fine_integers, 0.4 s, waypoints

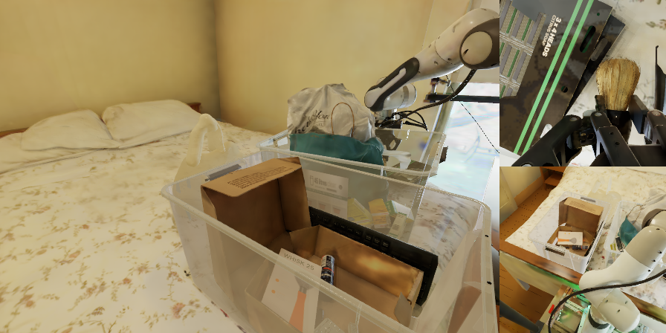R 554 -360 28, -18 3 -98, 97 20 -17, 30. Camera 176 765 449, 69 -59 -41, -66 -75 -2
55379,-35960,2806,-18898,-23032,1335,3038

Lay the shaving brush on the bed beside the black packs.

55872,-36733,97,-19891,-22838,810,5
